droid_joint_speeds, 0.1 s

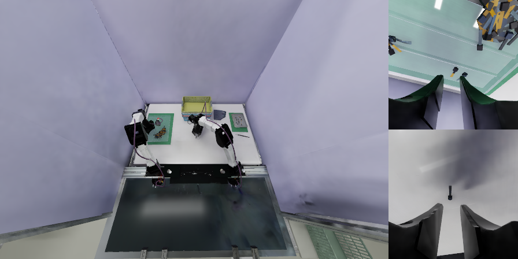R joints 40 129 107 -64 8 60, 327 -15 45, 16 -5 -99, -33 -94 0, 29. L joints 19 119 91 -62 7 87, 365 450 46, 6 -11 -99, -92 -39 -1, 23. Camera -169 17 954, 52 -1 -85, -1 -100 1

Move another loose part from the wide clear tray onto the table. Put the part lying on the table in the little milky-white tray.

[0.00, 0.00, 0.00, 0.01, 0.00, 0.00, 0.65, -0.01, 0.00, -0.01, 0.02, 0.00, -0.01, 0.73]
